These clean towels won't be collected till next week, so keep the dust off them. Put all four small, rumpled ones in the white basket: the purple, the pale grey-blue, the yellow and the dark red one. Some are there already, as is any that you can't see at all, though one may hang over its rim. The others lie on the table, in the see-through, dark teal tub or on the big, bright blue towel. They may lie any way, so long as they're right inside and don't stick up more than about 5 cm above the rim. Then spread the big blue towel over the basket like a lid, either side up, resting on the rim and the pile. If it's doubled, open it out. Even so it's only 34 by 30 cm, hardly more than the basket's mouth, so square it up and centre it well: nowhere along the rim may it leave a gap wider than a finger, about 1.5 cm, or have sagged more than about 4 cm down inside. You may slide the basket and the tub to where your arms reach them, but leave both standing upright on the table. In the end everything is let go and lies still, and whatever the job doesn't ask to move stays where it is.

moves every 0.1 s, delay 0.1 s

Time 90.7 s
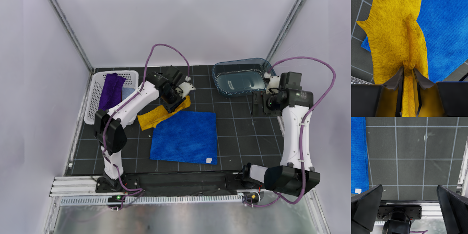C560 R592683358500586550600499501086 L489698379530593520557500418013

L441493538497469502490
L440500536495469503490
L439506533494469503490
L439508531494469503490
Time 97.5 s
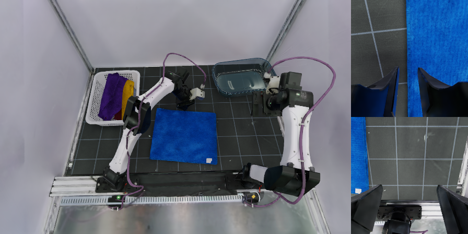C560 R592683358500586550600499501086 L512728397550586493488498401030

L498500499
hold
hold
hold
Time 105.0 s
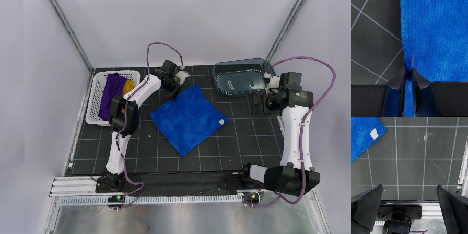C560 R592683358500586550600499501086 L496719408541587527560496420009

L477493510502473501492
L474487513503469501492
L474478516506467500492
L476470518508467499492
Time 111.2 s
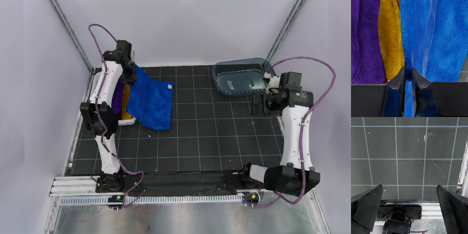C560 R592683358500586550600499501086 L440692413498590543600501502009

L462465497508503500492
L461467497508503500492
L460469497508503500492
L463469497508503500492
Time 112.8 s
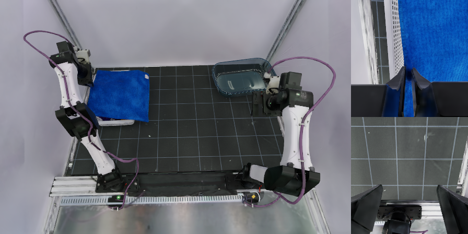C560 R592683358500586550600499501086 L391690410500589545600498503009

L476523509506503502492
L477518511507503502492
L479517511507503503492
L485509511507503503492
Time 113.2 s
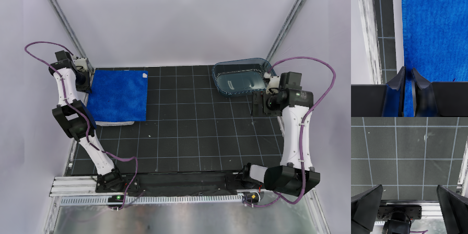C560 R592683358500586550600499501086 L385701409501590544600498502009

L488509511507502502492
L490508511506502502492
L491509510506501501492
L491507509505501501492
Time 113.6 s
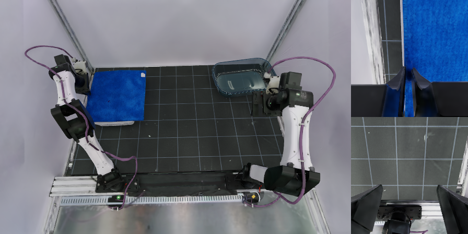C560 R592683358500586550600499501086 L382705410501589545600498501009

L492508508505501501492
L493505508505501501492
L493507507504501501492
L493506507504501501491
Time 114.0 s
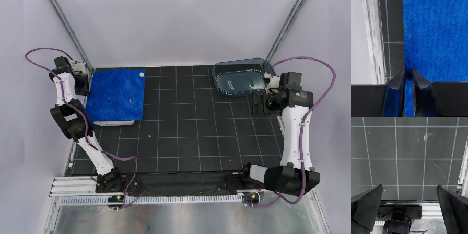C560 R592683358500586550600499501086 L381708410501589546600499501009

L493507507504501501492
L494506506504501501492
L495504506503501501492
L496502506503501501492
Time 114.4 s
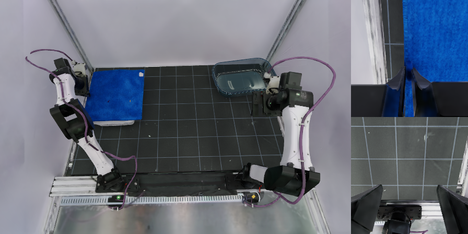C560 R592683358500586550600499501086 L380709410501588547600499501009

L496501506503501501491
L496501506503501501492
L496501506503501501491
L497501506
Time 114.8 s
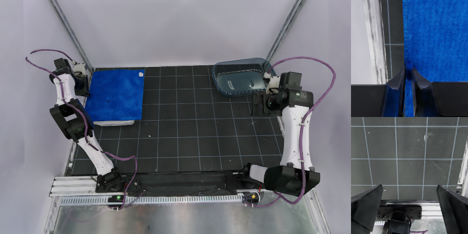C560 R592683358500586550600499501086 L379709411500588548600500500009

L499502504
L500501502
hold
hold
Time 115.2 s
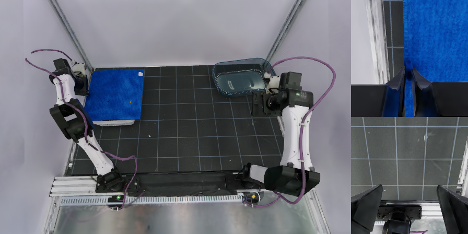C560 R592683358500586550600499501086 L379709412500587549600500500009

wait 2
L501500500500500499517
L501500500500500499517
L501500500500500499515
L503501499
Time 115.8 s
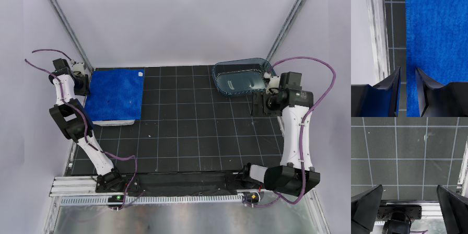C560 R592683358500586550600499501086 L378709412500587550600500500024

L503501499
L502501498
L501500498
L501493497
L502486496
L502467493
L502449490
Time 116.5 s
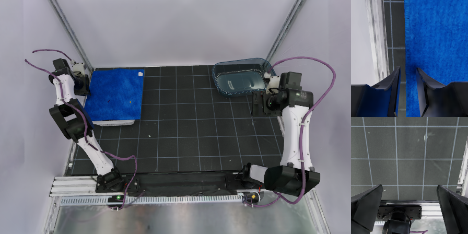C560 R592683358500586550600499501086 L379708411501587548600499500024

L507442480501500501525
L515446468500500500525
L522464453497500499518
L526467447
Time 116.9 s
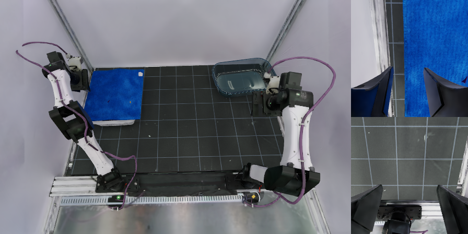C560 R592683358500586550600499501086 L381697408502588548600498499049

L526470447
L525471451
L523474455502500502500
L524478456
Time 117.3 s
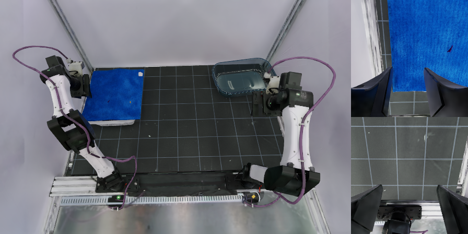C560 R592683358500586550600499501086 L388691393503588547600497499049

L523480455
L524481454
L524482454
L525482454
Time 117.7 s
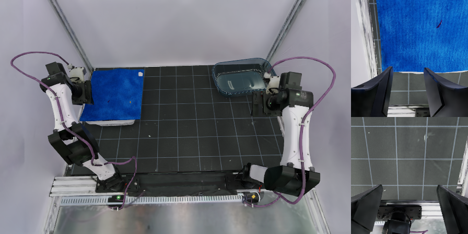C560 R592683358500586550600499501086 L394688380502588548600498499049

L526484453500500501500
L526486454
L520490466
L518492469
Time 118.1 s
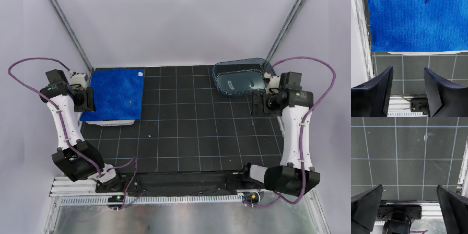C560 R592683358500586550600499501086 L400684370502587549600499499049

L517494472
L517496470
L516493471498499501500
L514492475
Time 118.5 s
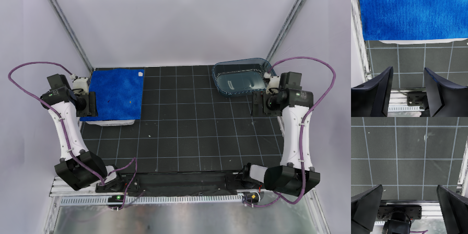C560 R592683358500586550600499501086 L404682362503587549600498498049

L511495479
L509498481497498501500
L507498482497498501500
L506497482498498501500
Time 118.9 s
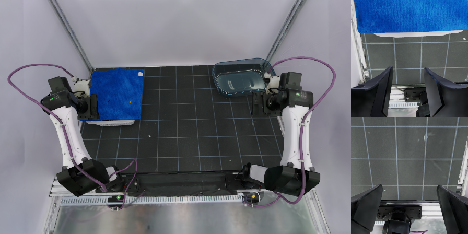C560 R592683358500586550600499501086 L407681359503588548600498497049

L506497482
L506497482
L505497485
L504498488
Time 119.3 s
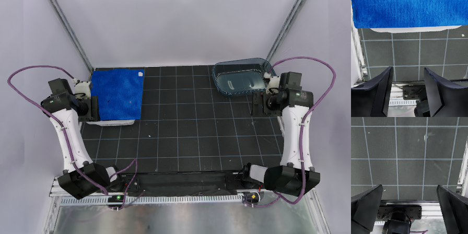C560 R592683358500586550600499501086 L408681357503588548600498497049

L502499490
L502499491
L502499491
L502499491
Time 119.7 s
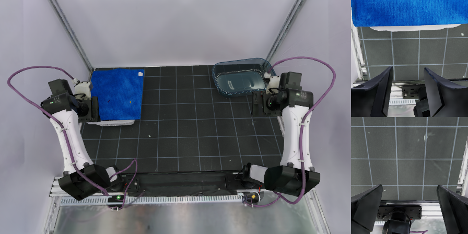C560 R592683358500586550600499501086 L408681356503588548600497498049

L501499492
L500499495
L499500498
hold
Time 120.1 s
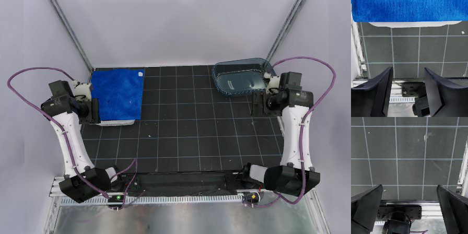C560 R592683358500586550600499501086 L409680354502588547600499499049

hold
hold
hold
hold
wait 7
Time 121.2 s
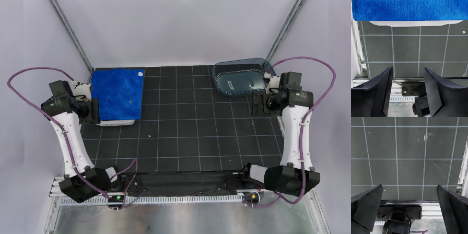C560 R592683358500586550600499501086 L409680354501588547600499499049

hold
